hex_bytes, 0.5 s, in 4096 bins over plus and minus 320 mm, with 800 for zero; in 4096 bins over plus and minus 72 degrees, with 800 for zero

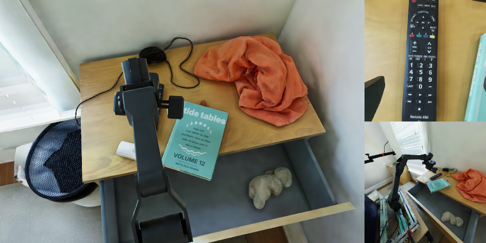R -90 636 380, 1 87 49, 100 2 -6, 86. Camera 753, 0 89 46, 100 0 0

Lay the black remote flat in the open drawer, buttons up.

7AD79A9307D97B1809000
